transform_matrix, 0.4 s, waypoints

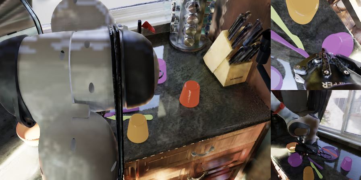R 437 -75 64, -17 21 -96, -62 74 27, 2. Camera -201 -12 860, 67 -20 -72, -29 -96 0
matrix: -0.767 -0.618 -0.172 0.437 -0.641 0.739 0.205 -0.075 0.001 0.268 -0.963 0.064; gripper: 0.002

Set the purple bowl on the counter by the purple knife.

matrix: -0.766 -0.621 -0.167 0.435 -0.643 0.740 0.196 -0.078 0.002 0.258 -0.966 0.060; gripper: 0.000
